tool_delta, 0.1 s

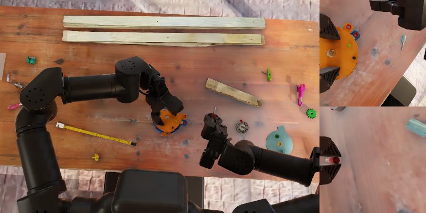R 226 1096 205, 18 83 52, -95 0 32, 14. L 32 1039 194, 24 92 -30, -78 0 -63, 56. Camera 1122, 0 97 23, 100 0 0

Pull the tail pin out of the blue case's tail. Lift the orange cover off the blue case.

R503500505500500500486 L505499488500500500460
